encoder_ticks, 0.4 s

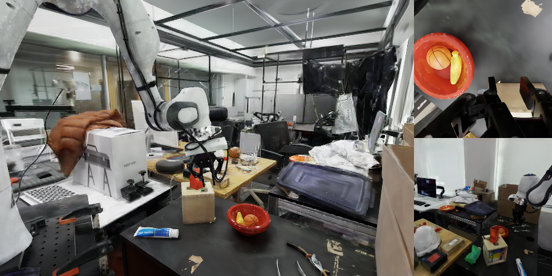R joints 7 26 -6 -129 -7 163 -53, 571 2 239, 14 -8 -99, -85 49 -16, 33. Camera 173 -567 551, 56 81 -20, 82 -57 -1
2128,2341,1977,575,1972,3907,1443,33

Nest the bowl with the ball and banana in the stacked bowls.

2125,2339,1980,577,1973,3903,1438,34
